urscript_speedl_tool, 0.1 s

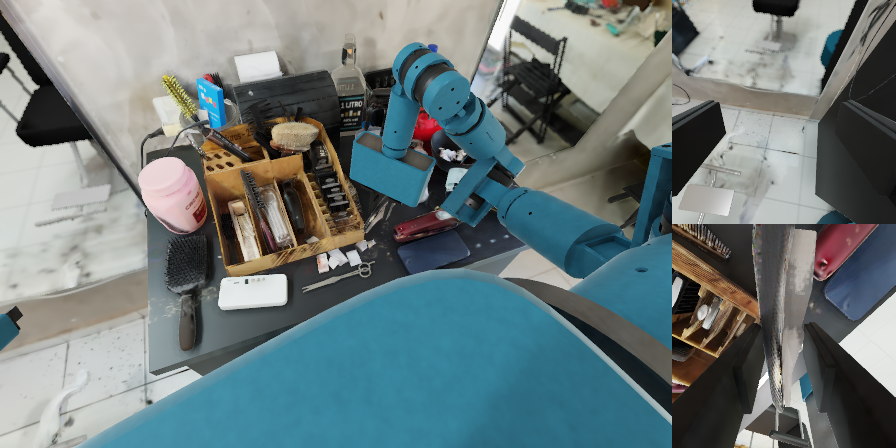R 102 522 416, -3 100 -6, 84 -1 -54, 25. L -636 607 199, -37 64 67, 87 -1 49, 72. Base. Head -30 54. Camera 650, 2 81 59, 100 -2 0

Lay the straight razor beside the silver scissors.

speedl(in_tool([-0.121, -0.014, 0.106, -0.04, 0.13, 0.64]), a=5) # right
rq_move(192) # right
speedl(in_tool([0.000, 0.000, 0.000, 0.00, 0.00, 0.00]), a=5) # left
rq_move(0) # left
set_base([0.000, 0.000, 0.00])
set_head([0.00, 0.00])
